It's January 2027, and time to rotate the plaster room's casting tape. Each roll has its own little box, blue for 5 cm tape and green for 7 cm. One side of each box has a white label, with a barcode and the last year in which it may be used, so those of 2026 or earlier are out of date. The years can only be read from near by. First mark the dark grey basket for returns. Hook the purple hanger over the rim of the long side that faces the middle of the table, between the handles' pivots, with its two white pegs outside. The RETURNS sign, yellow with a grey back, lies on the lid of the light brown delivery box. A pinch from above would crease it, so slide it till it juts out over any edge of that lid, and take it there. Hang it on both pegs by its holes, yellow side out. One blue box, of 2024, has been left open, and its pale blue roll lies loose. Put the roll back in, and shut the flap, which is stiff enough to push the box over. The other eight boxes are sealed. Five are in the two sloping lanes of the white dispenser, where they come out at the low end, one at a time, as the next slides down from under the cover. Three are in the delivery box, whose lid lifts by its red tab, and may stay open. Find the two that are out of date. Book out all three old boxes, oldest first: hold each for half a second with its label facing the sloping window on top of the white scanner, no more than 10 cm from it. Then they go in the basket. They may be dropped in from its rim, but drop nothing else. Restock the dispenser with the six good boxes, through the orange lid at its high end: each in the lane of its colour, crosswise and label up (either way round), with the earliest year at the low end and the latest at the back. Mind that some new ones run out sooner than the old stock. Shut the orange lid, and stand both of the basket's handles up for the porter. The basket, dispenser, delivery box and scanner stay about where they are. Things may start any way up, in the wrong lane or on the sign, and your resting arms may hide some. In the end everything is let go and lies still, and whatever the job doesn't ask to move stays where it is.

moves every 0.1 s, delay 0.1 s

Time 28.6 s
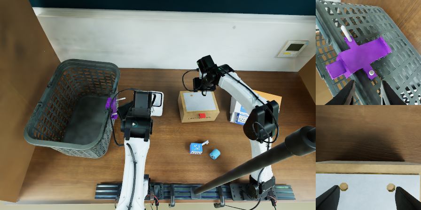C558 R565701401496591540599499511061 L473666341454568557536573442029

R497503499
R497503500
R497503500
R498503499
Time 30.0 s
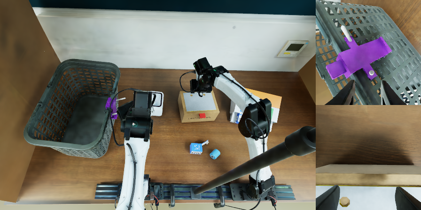C558 R563709404495593537599501510061 L473666341454568557536573442029

R507512509
R508518504
R509519501
R510515500
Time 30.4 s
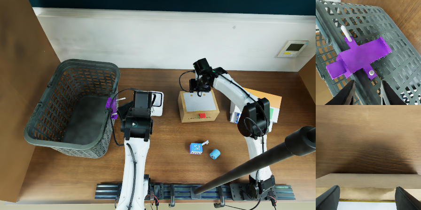C558 R562711407494591541599502510061 L473666341454568557536573442029

R510509501
R510508501
R508508494
R507508487
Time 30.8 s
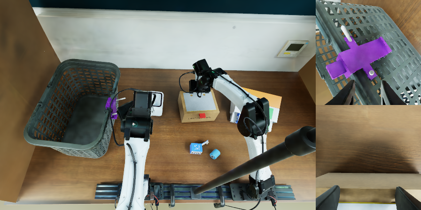C558 R562712407494591540599502510061 L473666341454568557536573442029

R508507480
R509507475497499497500
R510508473497500497500
R508507472497500497500
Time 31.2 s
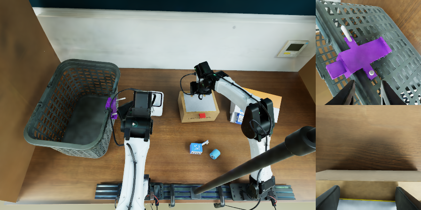C558 R563713404493590542599502510061 L473666341454568557536573442029

R506507477496500497500
R505507478496500498500
R504507479497500498500
R504507477497500498500
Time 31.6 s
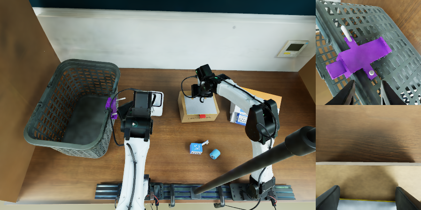C558 R565713400494590542599501510061 L473666341455568557536573442029

R503507481497500498500
R503507482496500499500
R503506481496500499500
R503507479496500499500
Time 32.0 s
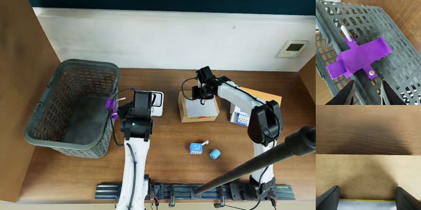C558 R565713397495590542599501511061 L473666341455568557536573442029

R503506479497500499500
R502506482497501499500
R501506485497501499500
R501506487497501499500
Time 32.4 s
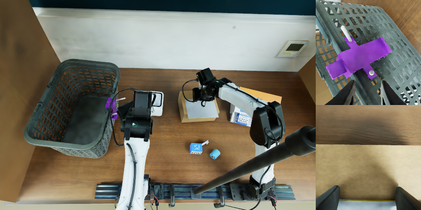C558 R566713395495590542599500511061 L473666341455568557536573442029

R501506487497500499500
R501506487497500499500
R501506487496500499500
R501506490497500499500
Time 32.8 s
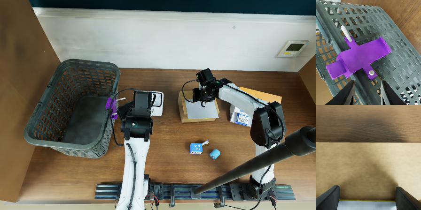C558 R566713394496590542599500510061 L473666341455568557536573442029

R500505493
R500505494
R500505496
R500505496
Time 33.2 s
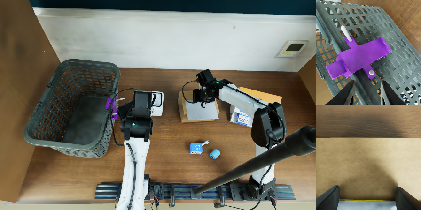C558 R566713393496591542600500510061 L473666341455568557536573442029

R500505496
R500504497
R500505498
R500505498
R500504498
R500504498
R500504498
R500504498
R500504498
R500504498
R500504498
R501504504
R502503511498500500500
R501503516
R500503523
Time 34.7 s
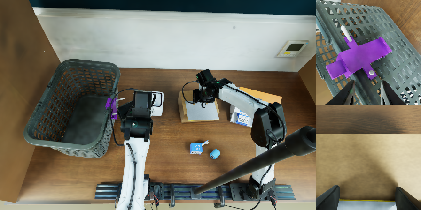C558 R566713392496592540600500510061 L473666341455568557536573442029

R499503522
R500503519
R503499517
R503494519
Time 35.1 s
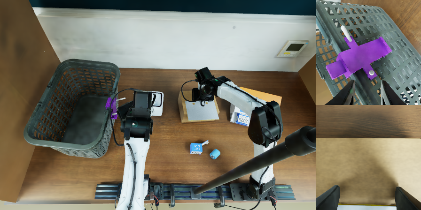C558 R565713393496593538599500510061 L473666341455568557536573442029

R503490519503501500500
R503486520504501501500
R503476520505501501500
R502466521506500501500
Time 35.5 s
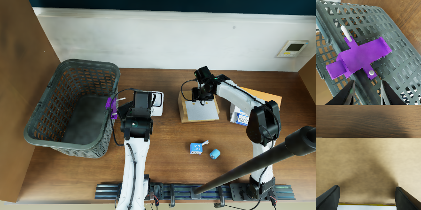C558 R565713393497594534599500510061 L473666341455568557536573442029

R506457522510498502500
R508449525515496503500
R521450521519491502500
R531448517523487502500
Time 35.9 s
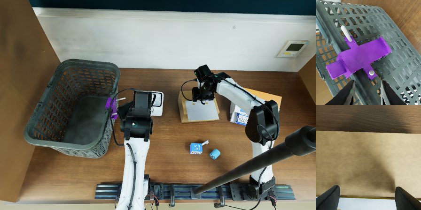C558 R565712392497595531599499513061 L473666341455568557536573442029

R542449510525484501495
R545452505525483500495
R538458504522484499500
R536463502521484498500
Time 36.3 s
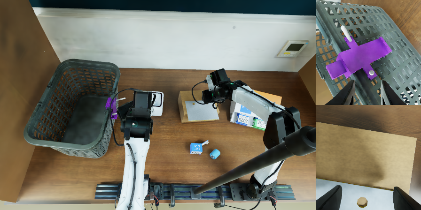C558 R578707389490589544596497527056 L473666341455568557536573442029

R536465501522484498500
R536465500521485498500
R536464499522484497500
R535466497524482497500
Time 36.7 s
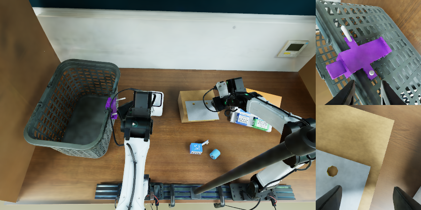C558 R589708383484584552592493539056 L473666341455568557536573442029

R529467499522485497500
R527469498523483495494
R525471497526481495494
R526473494527480493500
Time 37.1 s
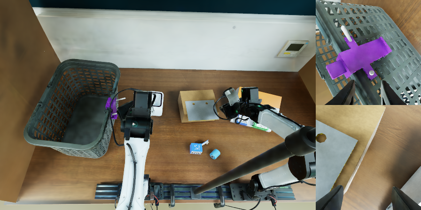C558 R598708377477577559585486551052 L473666341455568557536573442029

R523473493528479492500
R517473496528478491500
R514473497529478490500
R510473499529478489500
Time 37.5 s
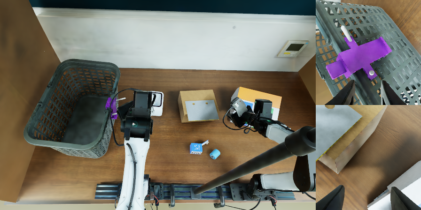C558 R605711370468567567573473563051 L473666341455568557536573442029

R508473499529478488500
R505473501530479488500
R504473502530480488500
R503473502530480488500
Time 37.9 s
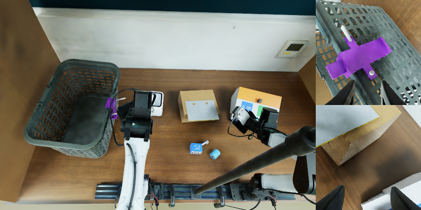C558 R606712366460558571559457569051 L473666341455568557536573442029

R502474502530481487500
R501475502529481487500
R500480501528482487500
R499481502528482488500
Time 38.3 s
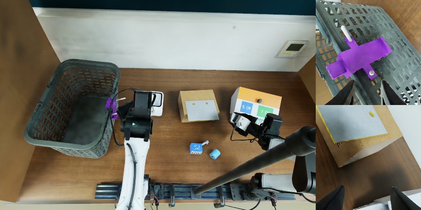C558 R604711363449545573538436567051 L473666341455568557536573442029

R498482501528482488500
R497482501528483488500
R497482501528483488500
R496484501528483488500
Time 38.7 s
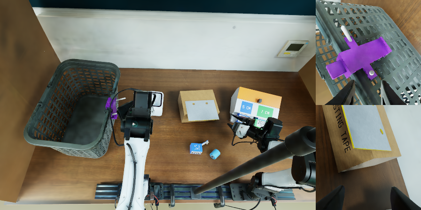C558 R601711360438535571521421558051 L473666341455568557536573442029

R497484501529484488500
R496484500529484488500
R496485500529484489500
R494486500530484489500
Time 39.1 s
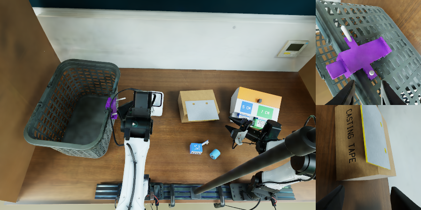C558 R597711357429527565505410543051 L473666341455568557536573442029

R492488499530484490500
R489491503527487492500
R487493508523490493500
R488495511517493495500
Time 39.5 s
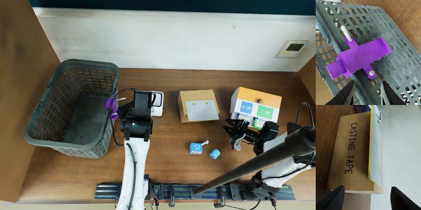C558 R594712355421519559494403524051 L473666341455568557536573442029

R492494514513497496500
R496492517511500497500
R498490520510502497500
R500490522509503497500
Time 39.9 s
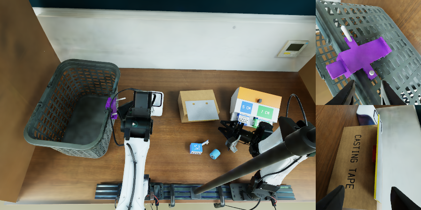C558 R588714354417517553490402516051 L473666341455568557536573442029

R501490524509504497500
R502489526510505498500
R503488527510505498500
R505488526508505498500
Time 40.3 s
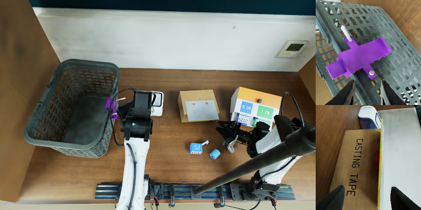C558 R585716354416517551489402516051 L473666341455568557536573442029

R507486525509505498500
R508485524509505498500
R508485523509505498500
R508485522509505498500
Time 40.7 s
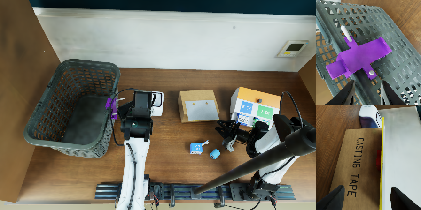C558 R585716355416518552489402516051 L473666341455568557536573442029

R507485522509504498500
R506487518508504499500
R505490512506503499500
R504494506503502499500
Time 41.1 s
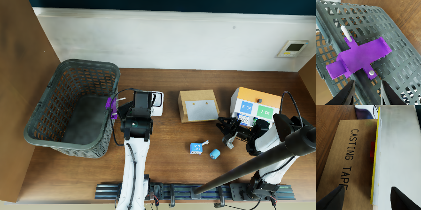C558 R586714359418516555488401511051 L473666341455568557536573442029

R502497503
R501496501
R501497501
R500498500
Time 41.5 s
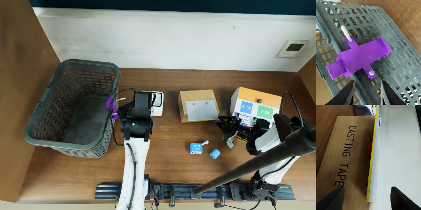C558 R587713360418516556488401510051 L473666341455568557536573442029

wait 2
R494500503
R488501506
R482501509
R480503509
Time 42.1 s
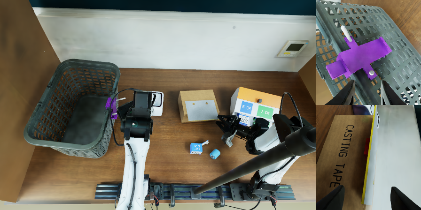C558 R586712361418515556487401508051 L473666341455568557536573442029

R480506509497502502500
R481509509496502502500
R487511506494502502500
R494509504495502501500
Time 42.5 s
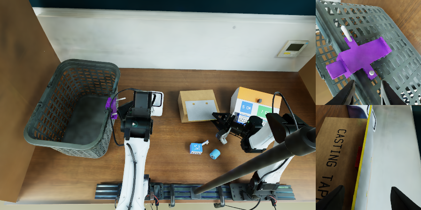C558 R578711364418513556487401504051 L473666341455568557536573442029

R498508502496502501500
R498508500496501501500
R497508499496500501460
R497508498496499501460
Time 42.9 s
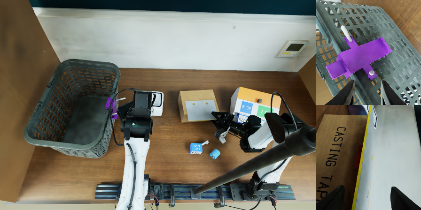C558 R578711365419514557487401506040 L473666341455568557536573442029

R497506499497499501472
R498503499498500501489
R499505499
R500509496495501500500
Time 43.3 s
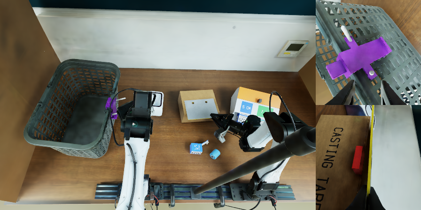C558 R577711366418512557488401505004 L473666341455568557536573442029

R500509496496500499500
R500509496496500499500
R500502496
R500496497
R502490497
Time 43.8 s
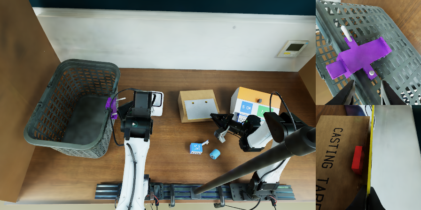C558 R577710366419513557488401506004 L473666341455568557536573442029

R505487497499501499498
R508478495
R511470493
R513463491505500500498
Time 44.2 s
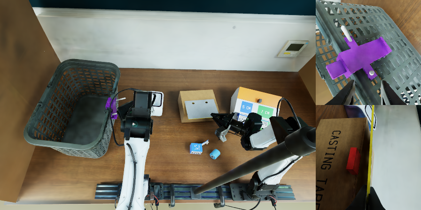C558 R578709365419517556488401512004 L473666341455568557536573442029

R515458493508500500498
R511462496511498500498
R506468498513497500498
R503478498511496500498
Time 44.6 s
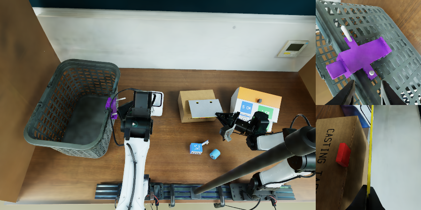C558 R581703363421520558489402518004 L473666341455568557536573442029

R502480498510497500498
R502480499510497500498
R502480499509497500498
R501482499509497499498
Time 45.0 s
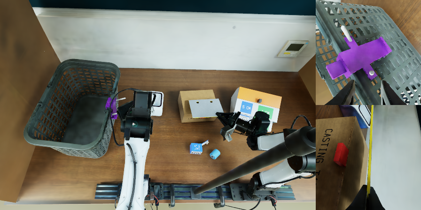C558 R581702363420519558489402517003 L473666341455568557536573442029

R500486500507498499498
R500492501504499500498
R501496502
R501498502
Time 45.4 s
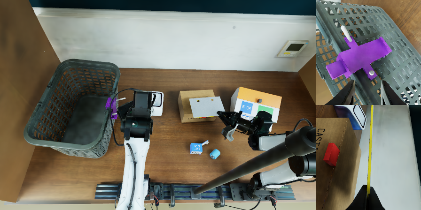C558 R582698362419515557488401509003 L473666341455568557536573442029

R500499502
R500499502
R500499502
R500499502
R500499502
R500500502
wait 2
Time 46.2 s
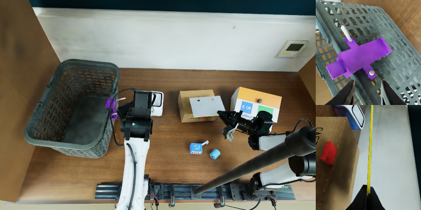C558 R582697362419515557488401508003 L473666341455568557536573442029

hold
hold
R500496507494500504498 L510496504503500495500
R500491513490500508498 L519492508507500489500
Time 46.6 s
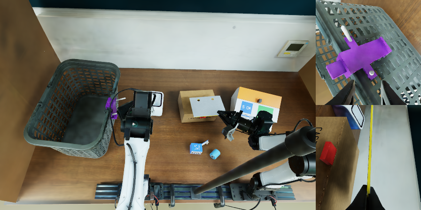C558 R582697363419514557488401508003 L473666341455568557536573442029

R500489514484500512498 L528487511510500482500
R499492511479500515498 L536485513512500477500
R497493506476501517498 L539486513512500474500
R496494504475501517498 L541488511510499472500
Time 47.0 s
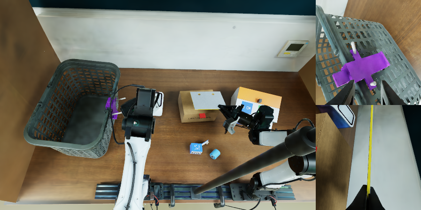C558 R582691368419511557500402519003 L480662344465569564546572448029

R495494503474501518498 L541489509508499471505
R496492504474502518498 L541490507507499470505
R495491503475502518498 L540493505505498470500
R495491502475502518498 L541494504503498470500
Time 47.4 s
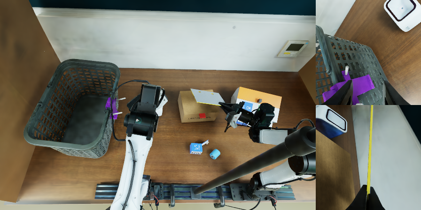C558 R582689370418509557517410540003 L490659347483571569564561453033

R495489502476502518498 L540495504502498469500
R495487502476503517498 L538495503501497469500
R495485502477503517498 L537497502499497469505
R495484502478504517498 L537497502498497469505
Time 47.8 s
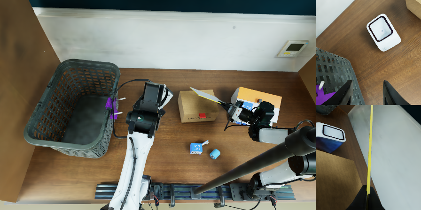C558 R581687371418508557533427559003 L500660348501573568579541455034

R495485502478504518498 L534499502497496469505
R495486502478504518498 L532501501496496469500
R496486502478504518498 L530505500494495470500
R496484501479504518498 L528511499491495471500
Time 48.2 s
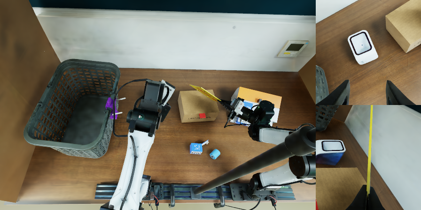C558 R580684372419507558545445570003 L508659349517571568588520457040

R496483501479503519498 L525515499489495471500
R496483501479503519498 L522517500489494471500
R495483501479503519498 L520517500489494471506
R495482500480503519498 L519516499488494472506
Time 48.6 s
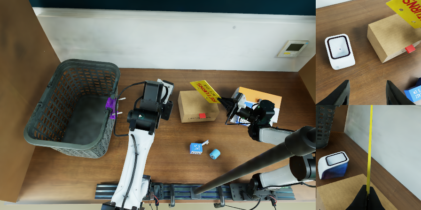C558 R579681372420505559556471578003 L515661350533568565592492461040

R495483500480503519498 L518514499488494472500
R496483500480503519498 L517512499489494472500
R496483500481503519498 L516512499488494471500
R496482500481503520498 L515511498488494471500
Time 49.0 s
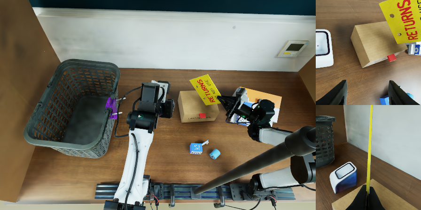C558 R578678372421503561561503579003 L519665352547562562588463471045

R495483500481503520498 L515507498489494471500
R495483499481503520498 L515505497489494471500
R496483499481502520498 L515501496489495471500
R496483499482502520498 L515499495489496471500
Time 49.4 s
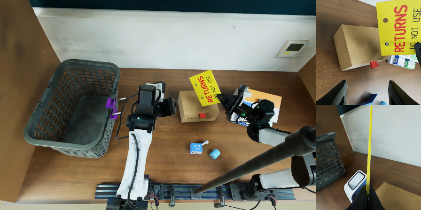C558 R576675372422500563560531574003 L523667355559552562576439480045

R496483499482502520498 L515497494488497471500
R495483498482502521498 L515495493488498471500
R495483498482502521498 L517492492488499471500
R496485498482502521498 L519490490487501471500
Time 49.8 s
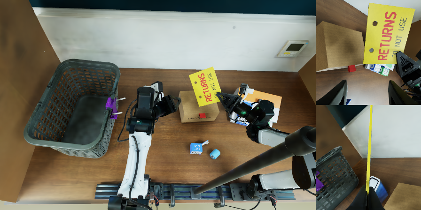C558 R575672372423497564553553566003 L526665356568541562560421486045

R496486497482501521498 L519488487486503471500
R496486497482501521498 L520487486486504471500
R495488496482501521498 L515493487488504479500
R495489496482501521498 L511500488489504487500
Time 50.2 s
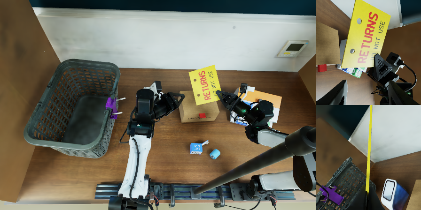C558 R573669372425493566541574554003 L530659356576524560536407491045

R495490495482501521498 L508504490492503494500
R496492495481500521498 L507504492495503497500
R495493494481500521498 L506504492497503498500
R495495494481500522498 L506504492498503498500
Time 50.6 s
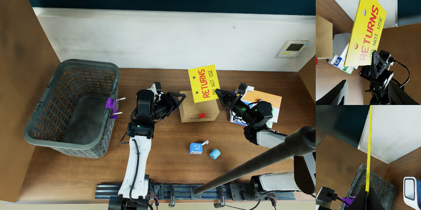C558 R571665372427489567523589539003 L532658354579521558527404498045

R493496493482500522498 L504504494
R494500493481500522498 L502502497
R492506493480499521498 L501500499
R492508493481500520498
